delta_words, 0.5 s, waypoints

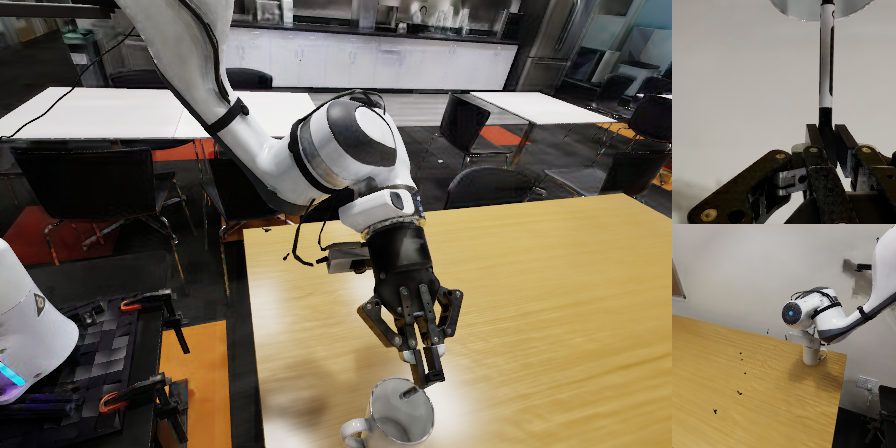R 134 341 202, 20 53 -83, 97 0 24, 17. Camera 578, 5 58 81, 100 -9 0

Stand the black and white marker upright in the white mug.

R left 3 down 87 away 3 tipaway 0 close 17
